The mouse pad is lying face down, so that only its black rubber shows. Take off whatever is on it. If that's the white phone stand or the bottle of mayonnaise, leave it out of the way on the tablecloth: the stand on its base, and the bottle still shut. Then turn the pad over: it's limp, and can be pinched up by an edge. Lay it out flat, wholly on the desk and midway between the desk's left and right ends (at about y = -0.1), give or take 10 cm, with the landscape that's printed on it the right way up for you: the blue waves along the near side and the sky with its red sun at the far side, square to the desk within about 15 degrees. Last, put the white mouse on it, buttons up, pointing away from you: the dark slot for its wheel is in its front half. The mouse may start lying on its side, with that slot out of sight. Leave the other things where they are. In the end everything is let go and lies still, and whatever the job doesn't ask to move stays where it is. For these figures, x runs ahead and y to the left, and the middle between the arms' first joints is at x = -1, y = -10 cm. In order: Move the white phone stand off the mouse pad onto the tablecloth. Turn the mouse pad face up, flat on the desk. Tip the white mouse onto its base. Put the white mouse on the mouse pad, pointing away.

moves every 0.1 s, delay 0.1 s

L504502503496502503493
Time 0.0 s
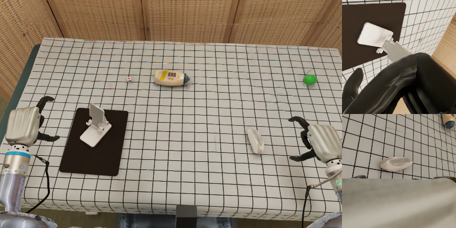C560 R597681331439572533499457590104e626608255 L414671343542572555490444582103e394607259

L508504507492504506493
L511504510489506508489
L512505510487507509492
L513505511487507510488
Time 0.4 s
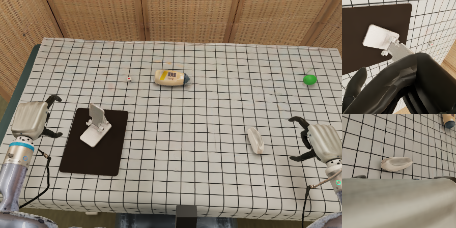C560 R597681331439572533499457590104e626608255 L417673346537582543500454589091e393600264

L514505512486507510491
L514505512486507509488
L513505512487507510491
L514505511488508511492
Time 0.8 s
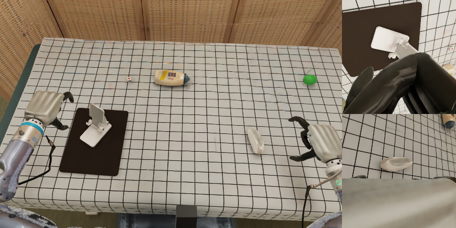C560 R597681331439572533499457590104e626608255 L423675350526594522516473595073e396587273

L515504511488508511495
L513505510490509511500
L513504510491509511500
L511505510492509513500
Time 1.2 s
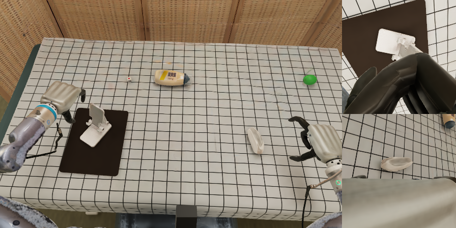C560 R597681331439572533499457590104e626608255 L428677355511599505531492595066e402578283

L512504511492510513500
L512505510492510512500
L511503510493509512500
L507502506495506507500
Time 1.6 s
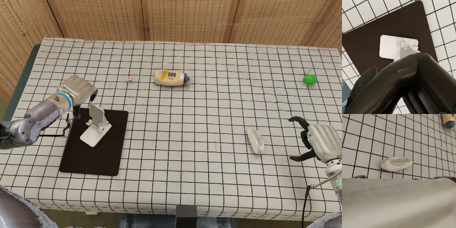C560 R597681331439572533499457590104e626608255 L433679359491599494544509589066e410573292

L508503504496505505500
L506504504496505507500
L509503505496505506500
L505502504497504505500
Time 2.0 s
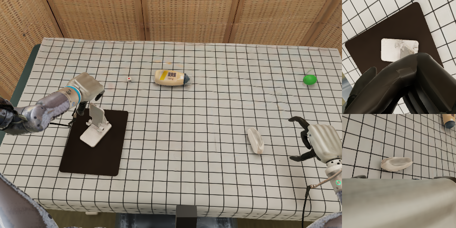C560 R597681331439572533499457590104e626608255 L435680361480597490550519585066e416570297

L504503503497504505500
L505503503496504505500
L507503504496504506500
L505502503497503504500
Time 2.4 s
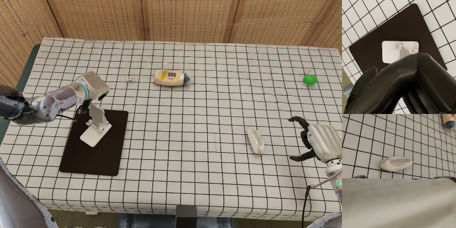C560 R597681331439572533499457590104e626608255 L437681363472595487553527581066e421569300

L503501500
hold
hold
hold
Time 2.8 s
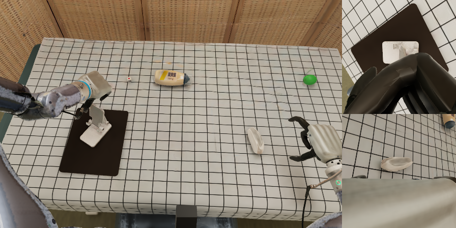C560 R597681331439572533499457590104e626608255 L438681363470594486553529579066e424569302

L500511500
L500521500
L500527498
L499526499
L499516499
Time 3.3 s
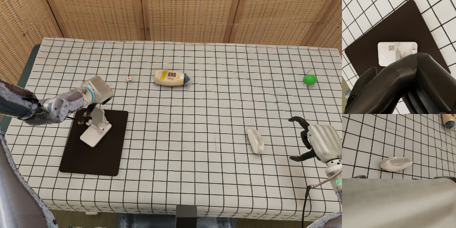C560 R597681331439572533499457590104e626608255 L438689363469594486554530579066e424575304

L500511499
L500510501
L501508500500500500460
L501503500501500500460
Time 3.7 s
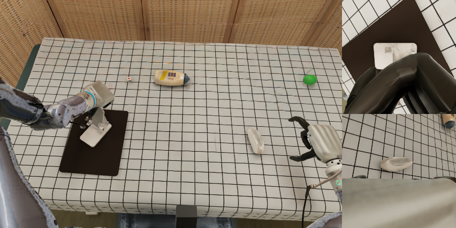C560 R597681331439572533499457590104e626608255 L438694363469594486553530579066e424579305

L500500501501500500467
L499501499500500500480
L500502498
L500502498
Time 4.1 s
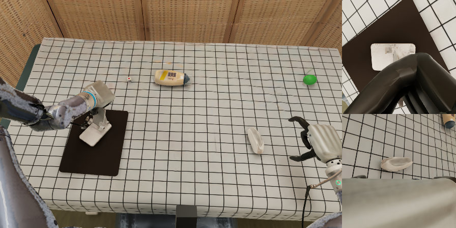C560 R597681331439572533499457590104e626608255 L438694364469594487554529579005e424580305

L500501498
L500493498
L500485498
L500479503
L499477505
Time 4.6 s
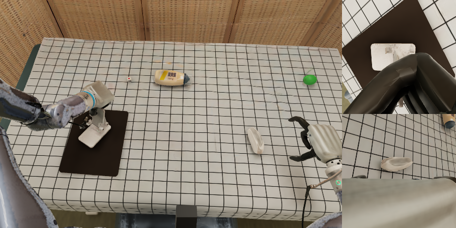C560 R597681331439572533499457590104e626608255 L438692362469594485554530579005e424577305

L500486503
L500494503
L500497502
L500497502
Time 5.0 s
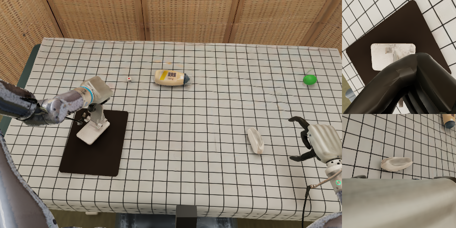C560 R597681331439572533499457590104e626608255 L438687362469594486554530579005e424573304

L500497503
L500497503
L500497503
L500498502
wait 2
L486500498
L471500495
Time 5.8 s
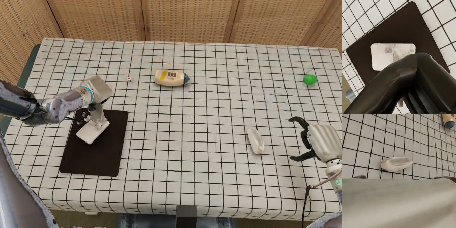C560 R597681331439572533499457590104e626608255 L438687363469594486554529579005e423573303

L474501495
L476501495
L472501494
L463502492
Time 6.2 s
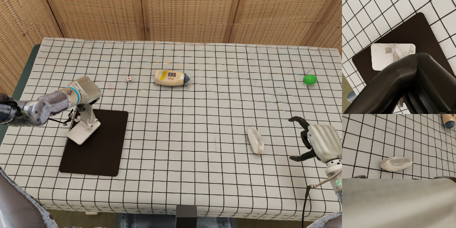C560 R597681331439572533499457590104e626608255 L428686362470594487554528579005e415574297

L464502492
L464501492
L463501492
L463502492
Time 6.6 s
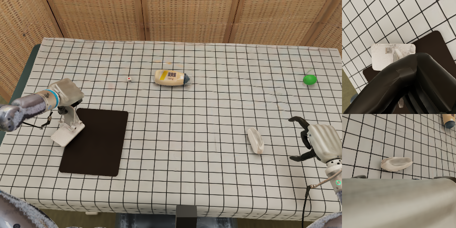C560 R597681331439572533499457590104e626608255 L414686359471595486554528580005e404578287

L465503495501499503500
L476502494499503502500e508489511
L478500495499504501500
L471500496500504503500
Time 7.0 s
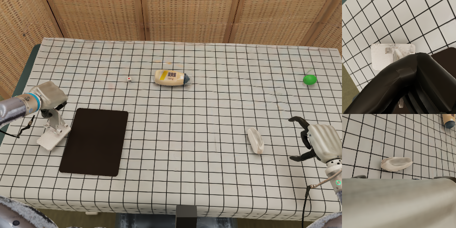C560 R597681331439572533499457590104e626608255 L403687357472595485551528581005e401580283

L467503494
L474504494
L487504496
L491507497
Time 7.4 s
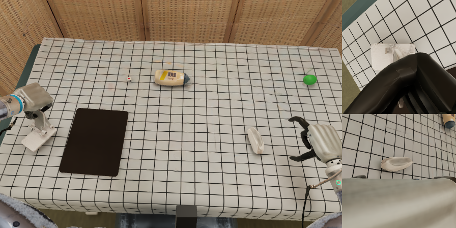C560 R597681331439572533499457590104e626608255 L390687355469594486553529580005e402580285

L491511496
L489511495
L492509496
L496506498
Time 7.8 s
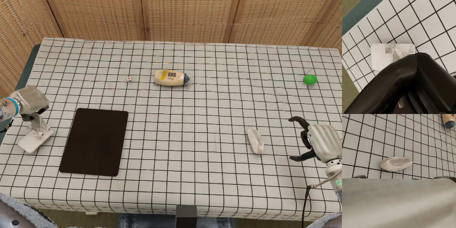C560 R597681331439572533499457590104e626608255 L387690355469594486553529580005e402583285

L499507498
L500508498
L499510498
L499509499
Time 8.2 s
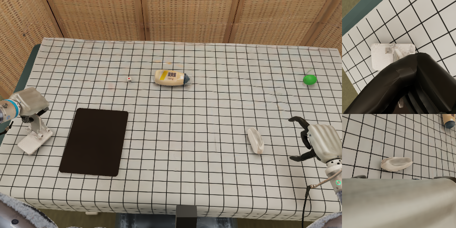C560 R597681331439572533499457590104e626608255 L385693355469594486553529579005e402586286

L500509498
L500506498
L500503498
L500502498
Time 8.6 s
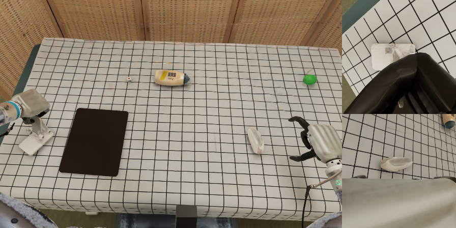C560 R597681331439572533499457590104e626608255 L385695355469594486553529579005e402588286

L501502498
L501502498
L500502498
L500502498
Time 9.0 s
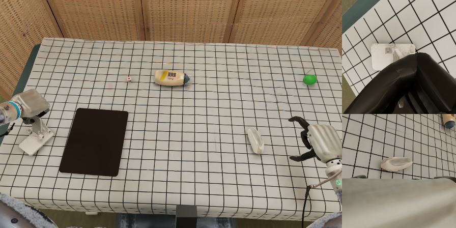C560 R597681331439572533499457590104e626608255 L385695355469594486553529579005e402588286

L500502499
L500502499
L501502499
L501502499
L500501499
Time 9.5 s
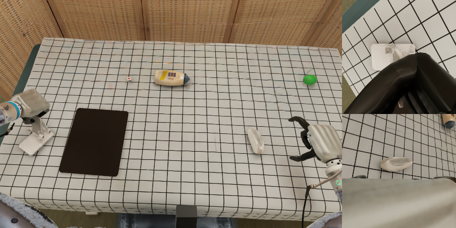C560 R597681331439572533499457590104e626608255 L385695355469594486553529580005e402588286

L500501499
L500502499500500500540
L500501499500500500540
L500501498499500500538
L500502498499500500529
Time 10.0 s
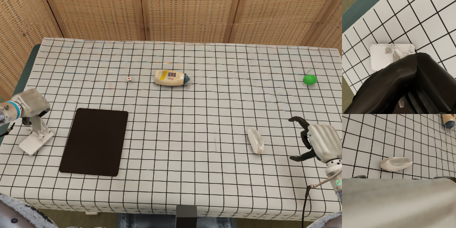C560 R597681331439572533499457590104e626608255 L385694355469594487553529580024e402588286

L500502498499501500523
L500502498499501500520
L500502498500500500520
L500502498500500500520
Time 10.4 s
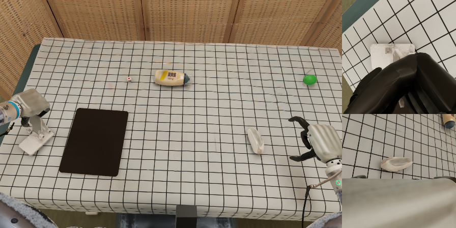C560 R597681331439572533499457590104e626608255 L385694355470594486554529579032e402588286

L500490498499500500520
L500479498499500500520
L506472497500499499514
L509469497501497499505
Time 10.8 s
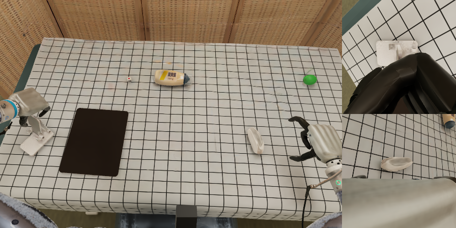C560 R597681331439572533499457590104e626608255 L386690353470594485554530579049e402584285

L518479492502494497500
L525489487502492495500
L522496486500492495500
L519500487501491495500
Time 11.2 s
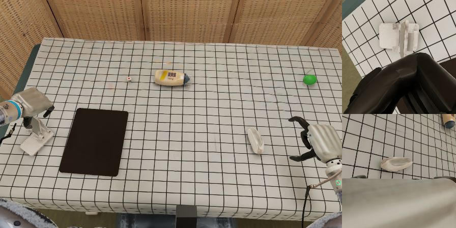C560 R597681331439572533499457590104e626608255 L395685348475595484549527583049e400576278

L523506484502490494500
L526510479502488491500
L518506487501490492500
L514507490502491493496
